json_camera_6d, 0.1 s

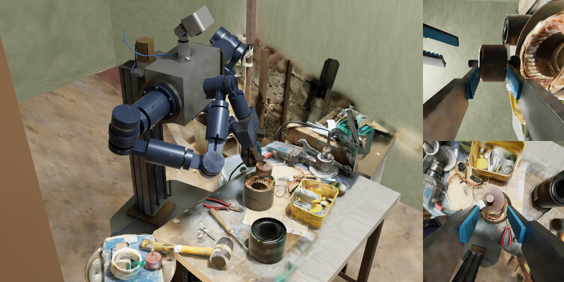R 175 46 1804, 35 79 50, -21 59 -78, 40. L 195 90 1872, 32 56 -76, -2 81 59, 37. Base. Head 5 58. Camera 1295, 0 -83 -56
{"right": {"position": [0.175, 0.046, 1.804], "rotation": [0.913, -0.171, -0.370, -0.206, 0.590, -0.781], "gripper": 0.040}, "left": {"position": [0.195, 0.090, 1.872], "rotation": [-0.947, 0.171, -0.272, -0.023, 0.809, 0.587], "gripper": 0.037}, "base": [0.000, 0.000, 0.000], "head": [0.085, 1.011]}

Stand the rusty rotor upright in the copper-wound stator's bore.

{"right": {"position": [0.175, 0.046, 1.804], "rotation": [0.913, -0.171, -0.370, -0.206, 0.590, -0.781], "gripper": 0.040}, "left": {"position": [0.193, 0.091, 1.873], "rotation": [-0.950, 0.168, -0.264, -0.016, 0.817, 0.576], "gripper": 0.000}, "base": [0.000, 0.000, 0.000], "head": [0.083, 1.009]}
